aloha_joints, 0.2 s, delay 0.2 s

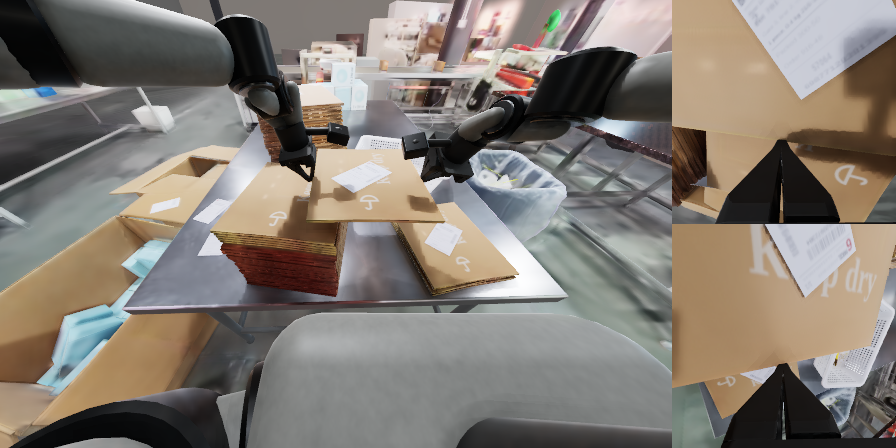R joints -97 72 -83 -124 26 32 -46, 453 -151 248, 36 22 -91, 93 3 38, 0. L joints -99 57 -80 -111 34 41 -59, 460 125 248, 13 -19 -97, -99 -6 -12, 0. Torso joints 517. Base. Camera 63 61 499, 69 0 -72, 0 -100 0
[-1.735, 1.000, -1.403, -1.942, 0.598, 0.724, -1.029, 0.00, -1.695, 1.249, -1.446, -2.161, 0.452, 0.557, -0.804, 0.00, 0.517, 0.000, 0.000, 0.000]

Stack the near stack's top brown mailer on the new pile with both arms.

[-1.716, 0.713, -1.308, -1.925, 0.818, 1.030, -0.780, 0.00, -1.566, 1.459, -1.386, -2.014, 0.296, 0.172, -0.930, 0.00, 0.517, 0.000, 0.000, 0.000]
